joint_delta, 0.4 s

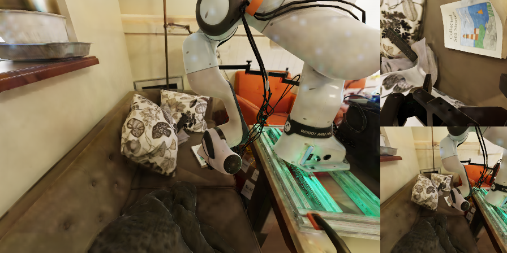R joints -14 60 8 -136 -124 108 98, 327 -190 -474, 28 -80 -54, -26 48 -84, 87. Camera 329 484 78, 10 -86 -50, -99 -12 0

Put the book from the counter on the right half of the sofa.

R498445503452511503495501
